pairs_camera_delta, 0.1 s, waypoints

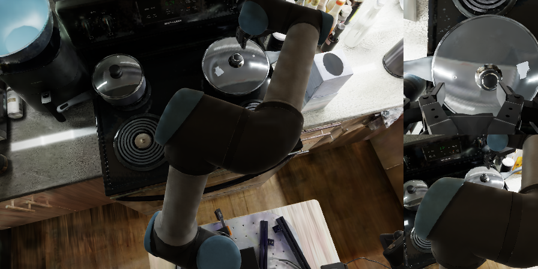R 179 -321 991, 0 35 94, -93 33 -13, 65. Camera 1038, 0 -35 -94

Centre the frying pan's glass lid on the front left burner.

position x=-37 y=-5 z=+15 rotation rx=-0.1 ry=-0.7 rz=-1.7 grip=+1
